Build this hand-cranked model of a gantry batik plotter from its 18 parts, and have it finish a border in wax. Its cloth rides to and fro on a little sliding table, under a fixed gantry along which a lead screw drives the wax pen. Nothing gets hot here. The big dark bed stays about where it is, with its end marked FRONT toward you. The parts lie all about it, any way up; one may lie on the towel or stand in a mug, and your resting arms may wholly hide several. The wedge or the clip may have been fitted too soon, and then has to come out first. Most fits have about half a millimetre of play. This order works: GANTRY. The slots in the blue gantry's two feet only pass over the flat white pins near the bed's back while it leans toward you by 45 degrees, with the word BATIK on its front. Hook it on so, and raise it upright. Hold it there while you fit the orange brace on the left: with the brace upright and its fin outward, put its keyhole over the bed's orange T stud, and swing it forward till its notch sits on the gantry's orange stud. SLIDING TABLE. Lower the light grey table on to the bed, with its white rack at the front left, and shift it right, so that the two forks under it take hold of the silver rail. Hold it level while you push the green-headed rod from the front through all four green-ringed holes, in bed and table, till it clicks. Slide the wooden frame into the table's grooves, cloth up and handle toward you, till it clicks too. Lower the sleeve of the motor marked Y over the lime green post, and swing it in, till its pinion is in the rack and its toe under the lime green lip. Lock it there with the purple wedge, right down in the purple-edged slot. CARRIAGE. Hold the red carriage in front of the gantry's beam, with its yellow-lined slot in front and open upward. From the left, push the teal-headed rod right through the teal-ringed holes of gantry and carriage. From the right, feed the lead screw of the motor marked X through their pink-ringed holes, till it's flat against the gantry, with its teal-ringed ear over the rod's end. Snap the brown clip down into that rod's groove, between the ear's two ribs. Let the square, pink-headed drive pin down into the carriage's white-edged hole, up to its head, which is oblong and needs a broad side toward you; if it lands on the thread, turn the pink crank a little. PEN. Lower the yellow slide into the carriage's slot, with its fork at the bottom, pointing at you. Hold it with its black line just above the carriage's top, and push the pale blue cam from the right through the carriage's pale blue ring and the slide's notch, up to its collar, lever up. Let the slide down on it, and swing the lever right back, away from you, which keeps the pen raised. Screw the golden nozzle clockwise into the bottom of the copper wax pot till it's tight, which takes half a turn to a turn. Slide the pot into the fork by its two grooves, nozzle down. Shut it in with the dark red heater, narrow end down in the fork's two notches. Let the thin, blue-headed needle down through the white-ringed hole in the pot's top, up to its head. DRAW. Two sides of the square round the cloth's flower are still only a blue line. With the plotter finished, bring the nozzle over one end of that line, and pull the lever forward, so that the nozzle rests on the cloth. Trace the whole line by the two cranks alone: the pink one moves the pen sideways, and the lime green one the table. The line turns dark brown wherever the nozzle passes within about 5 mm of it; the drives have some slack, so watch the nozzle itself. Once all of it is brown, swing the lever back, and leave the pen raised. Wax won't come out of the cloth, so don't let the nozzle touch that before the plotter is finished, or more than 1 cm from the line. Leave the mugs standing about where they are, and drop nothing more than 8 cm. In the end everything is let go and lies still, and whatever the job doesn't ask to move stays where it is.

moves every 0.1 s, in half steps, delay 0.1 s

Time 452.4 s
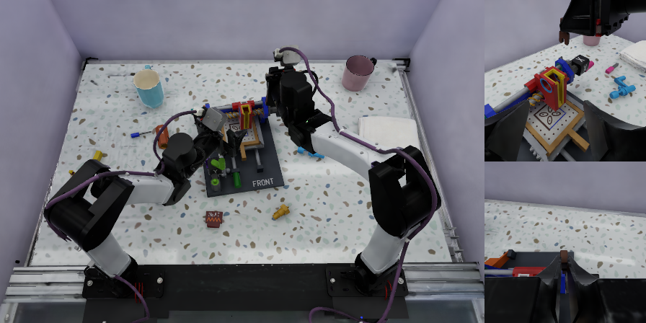C561 R518684415479524595598504521009 L497693388561497579579501439069

R509526504504508491492
R506540501500508491492 L497506501
R503550497497506492492 L497506501
R504556495494506493492 L498506499
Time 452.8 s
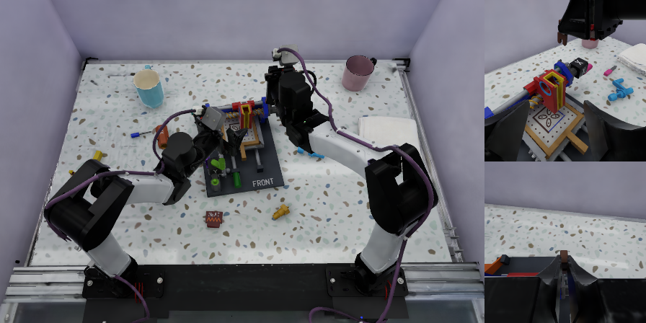C561 R519683417481521596598502519009 L496693388561496579579500439069

R504558491492504492492 L500508500
R504558491492504492492 L500508500
R504558491492504492492 L500508500498500504500
R502554490494504493492 L501504498
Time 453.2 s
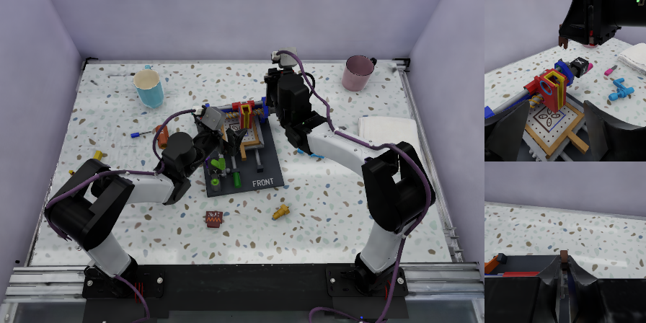C561 R519686417482522596598502518009 L496694388561497579579500439069

R502550490494504493492
R502544490494504493492
R502538490496504494492
R504536491496504494492
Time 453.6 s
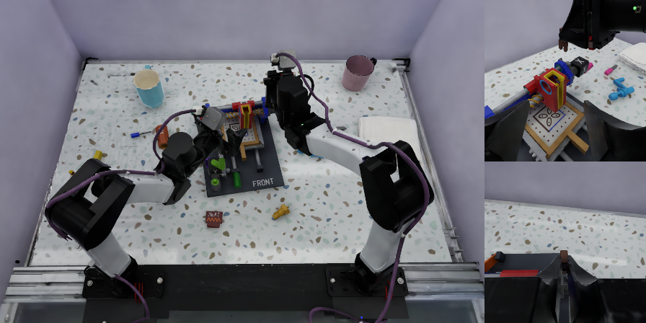C561 R519687417482523596598502518009 L496694388561497579579500439069

R504536491496504494492
R503534493494502493492
R502524494495502496492 L497496501
R503508499 L497494501
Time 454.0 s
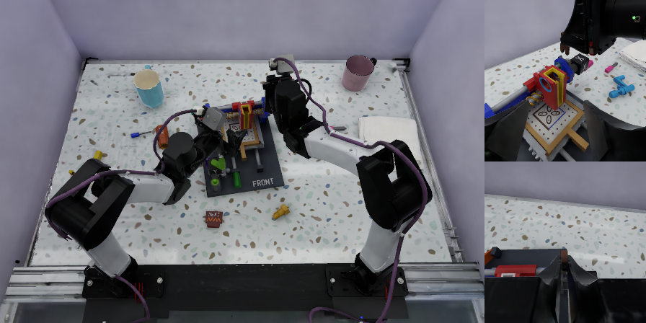C561 R519692416484525595599499517009 L496695388561499579579500439069

L497492501
L500492500
L500492500
L500494500
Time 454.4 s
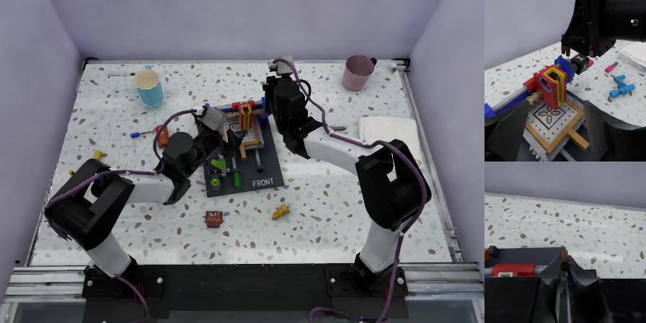C561 R520692416484525595599499517009 L496695388561499579579501439069

L500496500
hold
hold
L483472499499512502460
L469444497498524506460
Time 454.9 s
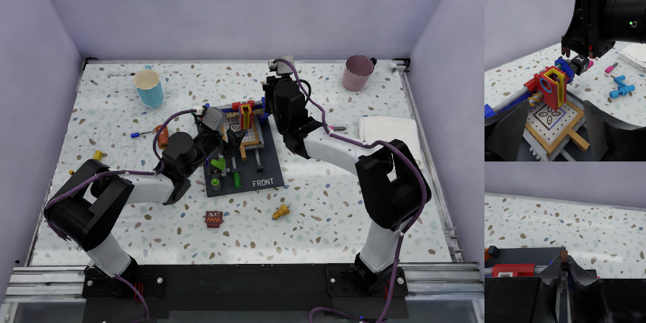C561 R520692416484525595599499517009 L496694388562499578579501438060

L445434506498528504460
L435444513501530503469
L459490504494528504473
L462536507489528506487
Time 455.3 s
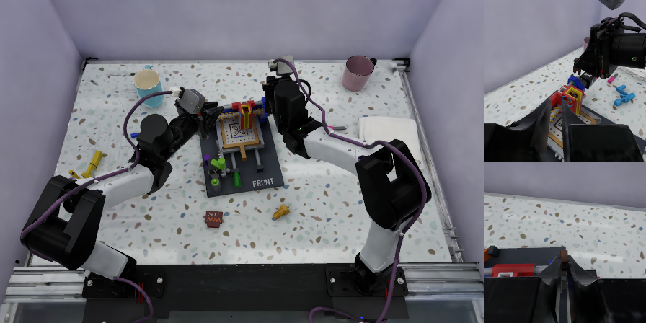C561 R520692416484525595599499517009 L483680392567493574574504433000

L460544511491530505500
L466538513494526504500
L452540520497522503500
L453536517499524502500
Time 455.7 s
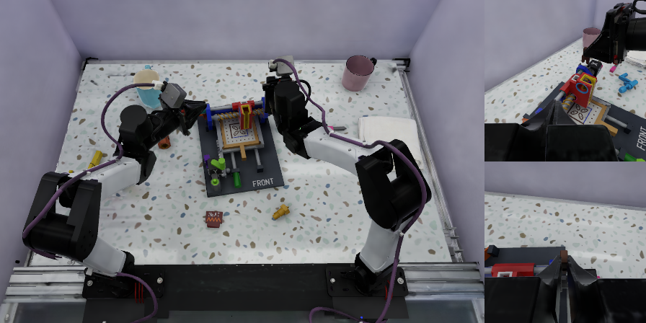C561 R520692416484526595599499517009 L475684395572497569569503428000

L456532516502524501500
L447544521502518501500
L453554519502518501500
L452562520501516503500
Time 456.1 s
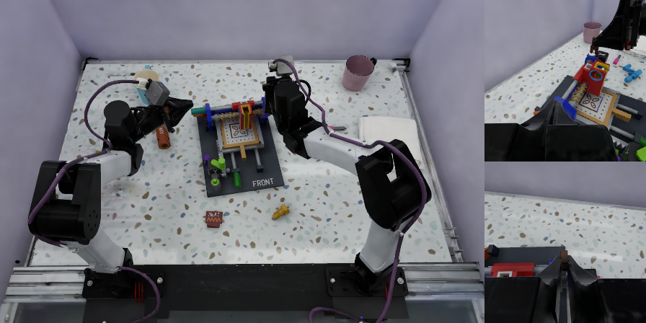C561 R520692416484526595599499517009 L466689399577497564564505423000

L462550516499514502500
L475554513497510501500
L487554510497508501500
L489564510496506500500
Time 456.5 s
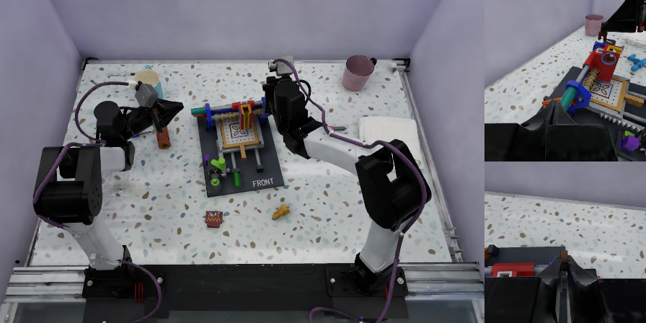C561 R520692416484526595599499517009 L460695402579497561561505421000

L484566511492504499500
L484556511494502499500
L490538509
L503528503
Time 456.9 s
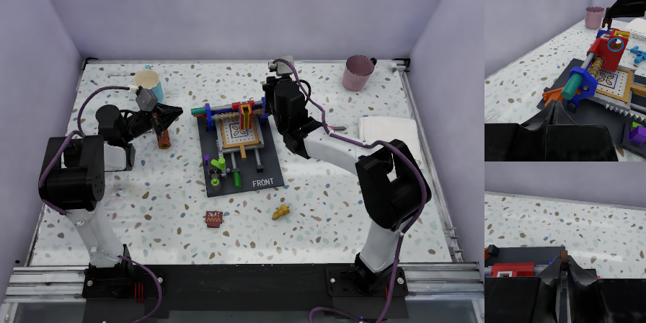C561 R520692416484526595599499517009 L458702404579499561561503421000

L511522500496504500500
L517524501494504499500
L519526502492504499500
L524528500492504499500
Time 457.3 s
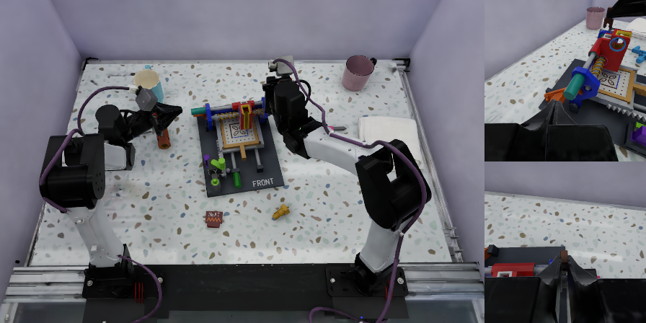C561 R520692416484526595599499517009 L459701405580498560561505421000

L525532498490504498500
L519530497490502498500
L511530500492500499500
L506528501492500499500
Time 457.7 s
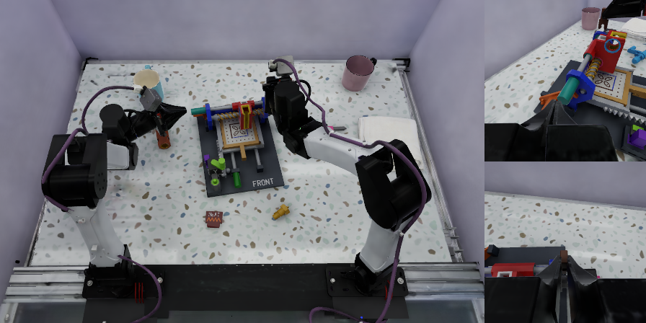C561 R520692416484526595599499517009 L461702404581498559559505419000

L506528502492500499500
L506528501490500498500
L506528501490500498500
L504524500492500499500
L502514501
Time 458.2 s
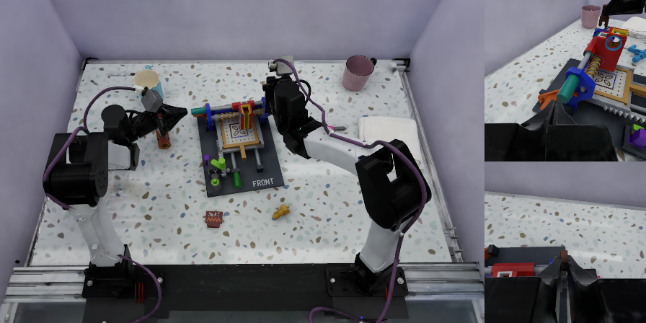C561 R520692416484526595599499517009 L462705404581499559559503419000

L500506500
hold
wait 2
L504502500496500498500
L508504501
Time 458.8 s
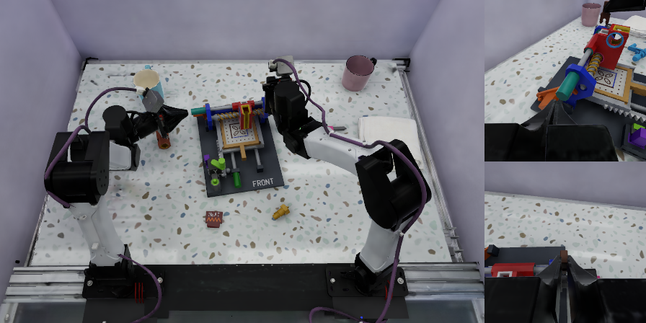C561 R520692416484526595599499517009 L462705404581500559559501419000

L513504501
L514502504
R500496500 L514500504
R499494502504500502492 L512498503
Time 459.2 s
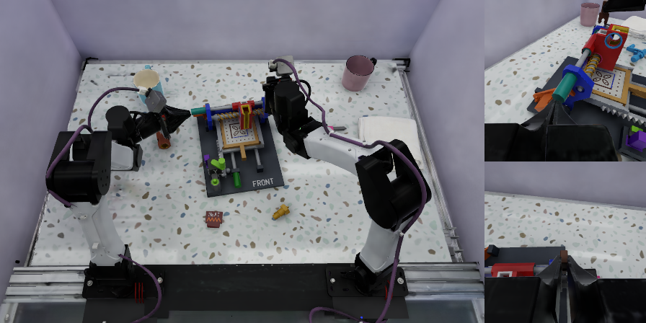C561 R520692416484526595599499517009 L464706404581500559559501419000

R499498502 L508500501
R497504501 L508500501
R497508501505500504492 L509500500
R497514501 L508500497
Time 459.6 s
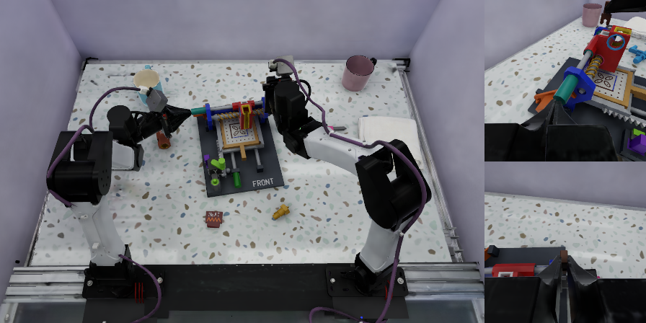C561 R519692416484525596599499517009 L464706405580500560560501420000

R498524499 L508500497
R500536496 L508500497
R501544494 L508500497
R501546494494500498492 L507498499
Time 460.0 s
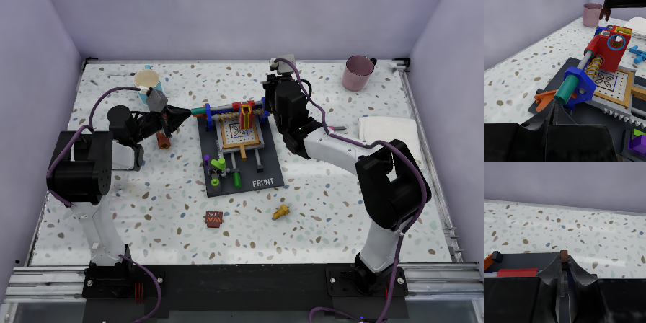C561 R519690416484521596599501517009 L464706405580500560560501420000

R500544496495500496492 L507496499
R500542496493500495492 L507496499
R500542496493500495492 L505496498
R500544496493500495492 L505496498
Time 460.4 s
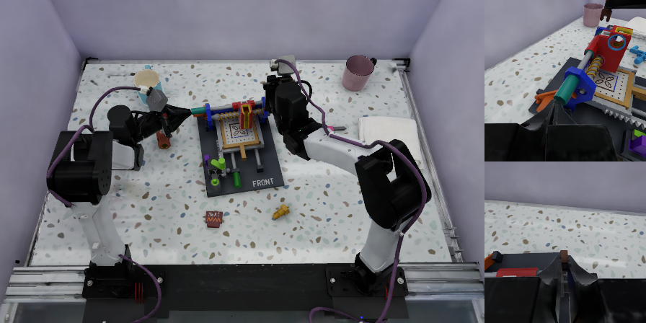C561 R519690416484521596599501517009 L464706405580500560560500420000

R500544496493500495492 L505496498
R500542496493500495492 L505496498
R500536496495500496492 L506498496
R500518496 L506498496
L506498496
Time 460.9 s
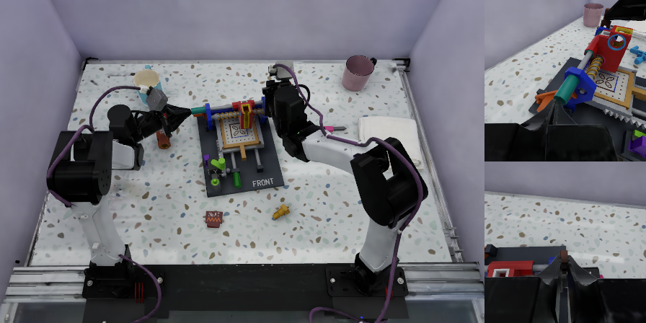C561 R519696416484524596599500517009 L464706405580500560560500420000

R498496499 L506498496
R500496500 L506498496
R500496500 L506498496
L506498496
L504498495
L503498497
L505498498
L505498498
L503498497
R502500501499502502492 L503498497
R505504504498502504492 L504498495
R507506505 L503498497
R509510508 L504498495
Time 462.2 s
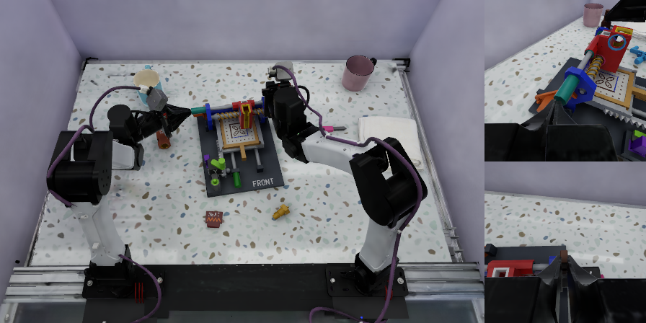C561 R519696416484524596599499517009 L464706405580500560560500420000

R508514508 L506498496
R506516507 L503498497
R505520504 L503498497
R506524502 L504498495
R504524502 L506498496
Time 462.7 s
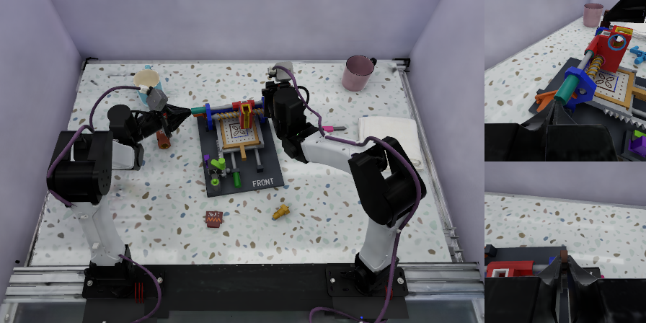C561 R519696416484523596599500516009 L464706405580500560560500420000

R500524500496500498492 L503498497
R502522501 L504498495
R502522501 L504498495
R503522499 L504498495
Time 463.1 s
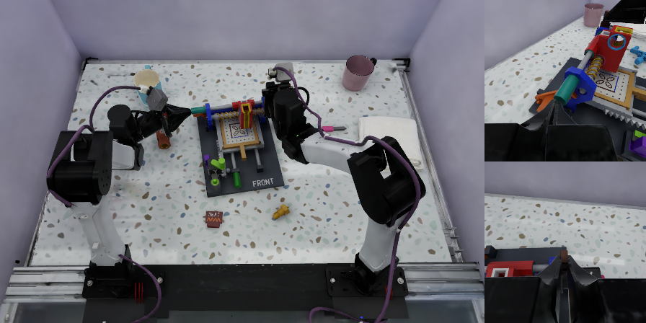C561 R519696416484522596599500516009 L464706406580500561561500420000

R501522498 L504498495
R501522498 L504498495
R501522498 L504498495
R501520498 L504498495
R501520498 L504498495
R501520498 L504498495
R501520498494500499492 L504498495
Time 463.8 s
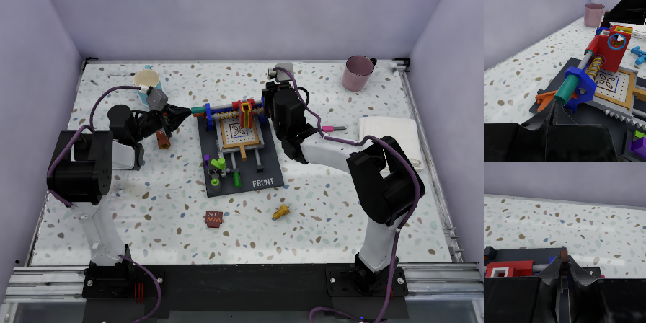C561 R519696416485521596599500516009 L464706406579500561561500421000

R502520496494500498492 L504498495
R502520496494500498492 L504498495
R503514497 L504498495
R503504497 L504500495
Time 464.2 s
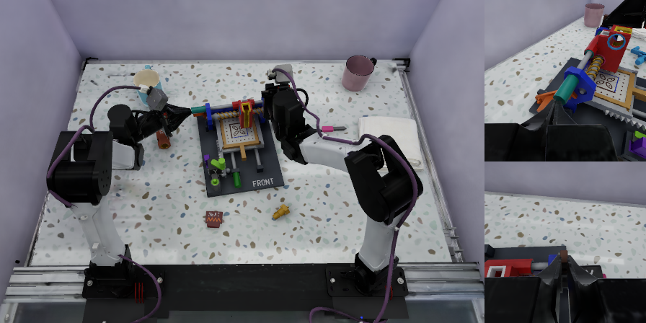C561 R519698416485523596599500516009 L464705406579500561561500421000

R503504497 L504500495
R503504497 L503500497
R503504497 L503500497
R503504497 L503500497
R503504497 L503500497
R503504497 L503500497
R503504497 L503500497
R503502497 L503500497
R503500499498500499514 L475500487504500502536
R503500499498500499510 L446498479505498504536
R503502499498500499509 L464488454510500507532
R496496498 L493474431514502508500
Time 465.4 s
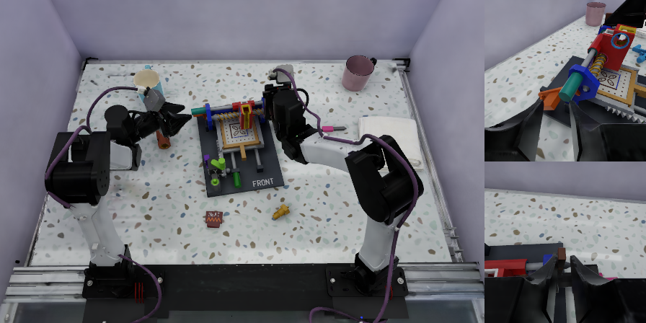C561 R521700416487525596599499514019 L464704400583500556556502417035

R496496498502498501500 L492472442518490510500
R501488478499500502500 L492474448518486510500
R504480460497502501500 L486482452513480510500
R507474449495502502500 L478494460509478510500
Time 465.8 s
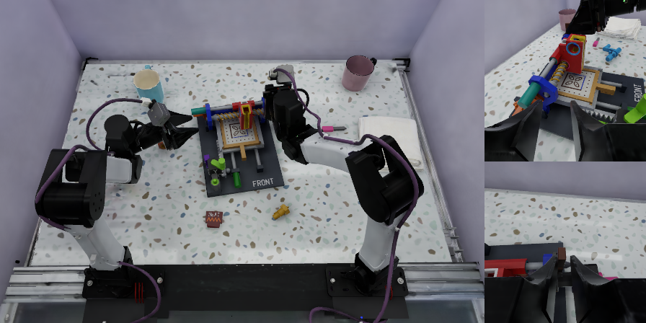C561 R521700414486526595599500515019 L470698387587498549549510413036

R512450457495510507500 L478494460509476510500
R517430475499516513500 L478492464509474508500
R519410491505520518500 L478500471508472508500
R530390506509530526500 L480498470508472508500
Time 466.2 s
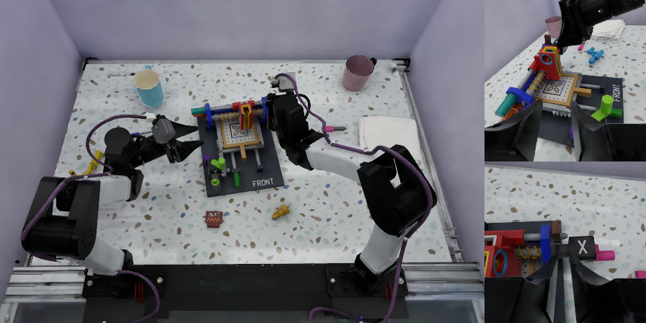C561 R525703405490540591599499511019 L476692372589497545545518412036

R538378519509536530500 L482498472507470509500
R534380528513536530500 L476506485503470508500
R543390527509538530500 L477504483503468508500
R551404524506542531500 L479510484502466510500
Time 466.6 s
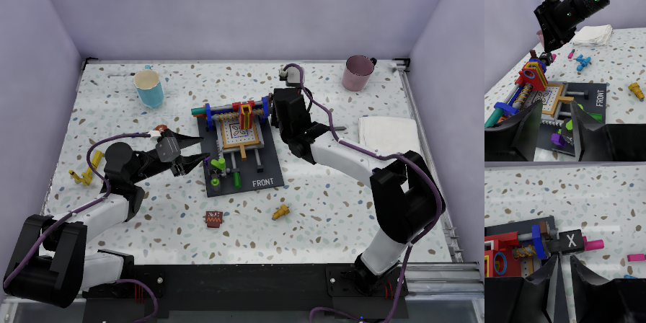C561 R527698405498544590600505500019 L479686363590494543543526413036

R543410525508538527500 L474520495499466508500
R545420526506540527500 L476512494502466510500
R545436526502542525500 L475514498502464512500
R538438528506536522500 L475526507497464512500
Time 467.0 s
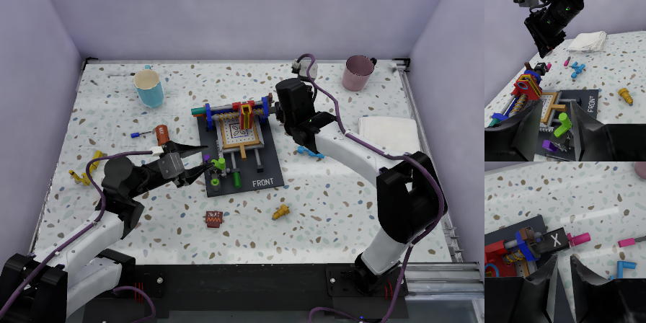C561 R534696404508553584598511483019 L483682353591493542542531415036

R537442529506536520500 L476506505503466508500
R534454528505534519500 L475500517504462506500
R535456530505534519500 L484490513504464506500
R529452532508530517500 L480492522504464506500
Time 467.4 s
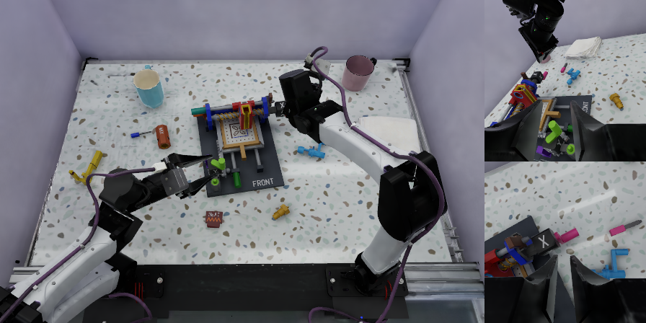C561 R539695404517561577593516468019 L487676342592489539540537416036

R531454533507532518500 L479480517507464503500
R531456533503534523500 L485476515507464503500
R529456534504532521500 L486484518505464504500
R533462534504534521500 L493482512506470502500
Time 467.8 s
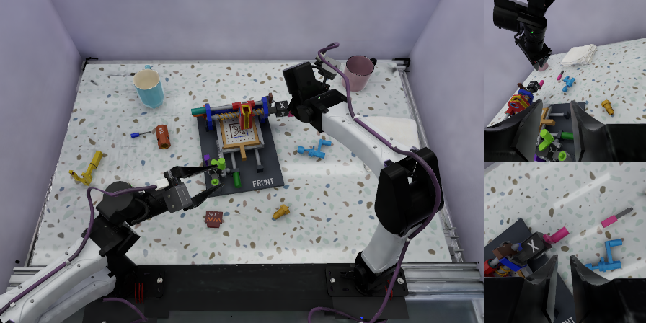C561 R544695404522567571588518455019 L490671334592486536538541417036

R531468529502534520500 L496484514503472503500
R527470529502530520500 L498486514503474503500
R534472532499536523500 L492488529504472502500
R538476532496538524500 L479494554502464501500
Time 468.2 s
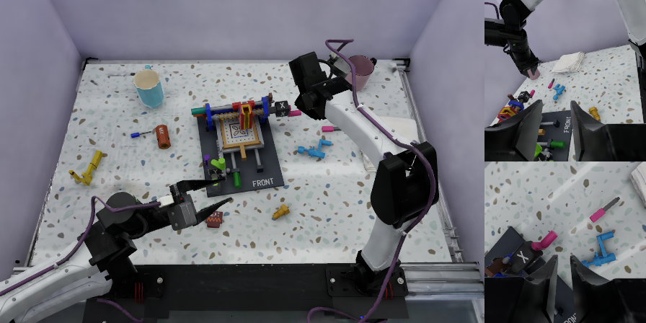C561 R549697404528574561579519442019 L494668325594486530533542416036

R545480533493544525500 L473500567501462503500
R546488529491544526500 L474500565501464503500
R546496524489546526500 L475498561502466501500
R547498523489546526500 L475496561502468501500
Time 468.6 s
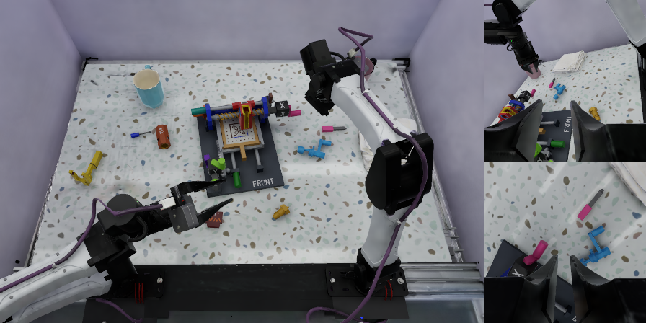C561 R557699405531583545563518424019 L494669327593487534536543417036

R546502524489546526500 L479496554500472500500
R546506524489544526500 L483496543501476498500
R547512527490544524500 L489496526501484498500
R547516527490544524500 L494494513502492496500
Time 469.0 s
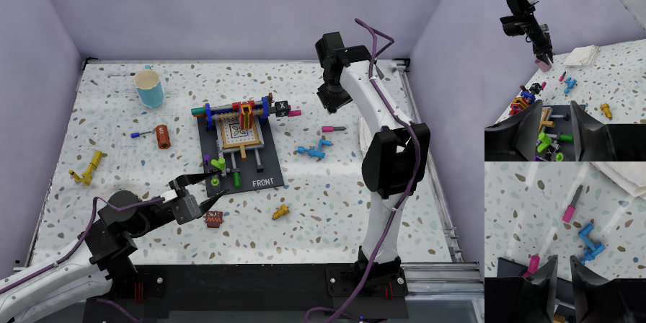C561 R565703405530591527542513410019 L491669333589488544545543422036

R546524529490544524500 L496494505
R547530532490544524500 L500496500
R546538540493540521500
R543538547499534517500
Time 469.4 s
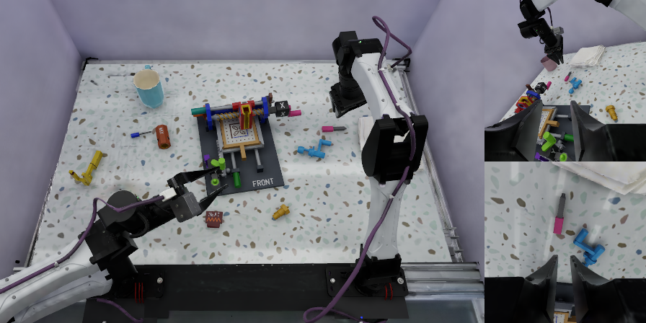C561 R574712406523597507519503402019 L491668334588485546547543423036

R536532548503526512500 L501506498
R524526541508516506500 L502508496
R513518536510510502500 L503508497
R508514532513506499500 L503508497
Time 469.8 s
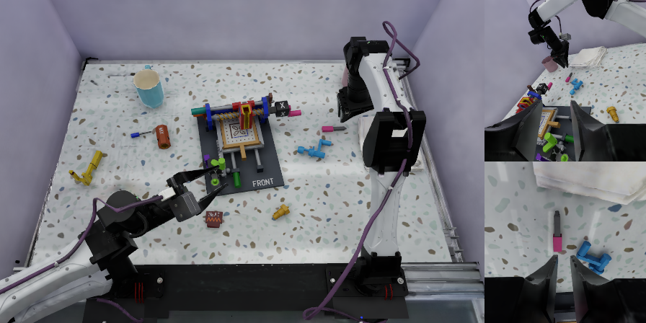C561 R577718407519598500510498401019 L491667334588485546548543423036

R506518531512504498500 L503508497
R508520532512502498500 L503508499
R507512538514502497500 L503508499
R509514539514502497500 L503506499
